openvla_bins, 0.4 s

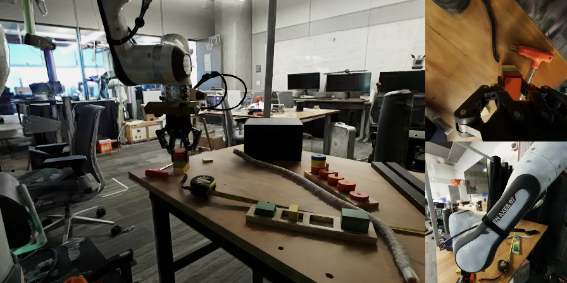R -97 51 785, 3 98 21, -98 -1 18, 32. Camera 257, -3 -98 -21

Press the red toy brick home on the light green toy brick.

128 128 128 128 128 128 64
